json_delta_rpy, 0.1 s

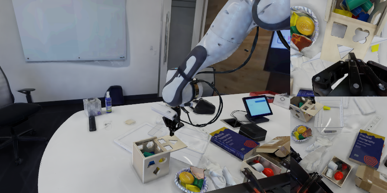R 532 247 176, 1 -3 -100, 92 40 0, 0. Camera -147 609 661, 90 -28 -35, -29 -96 3

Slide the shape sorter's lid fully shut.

{"arm": {"position": {"x": 2.0, "y": -13.0, "z": 0.3}, "rotation": {"roll": -0.1, "pitch": 0.0, "yaw": -3.3}}}
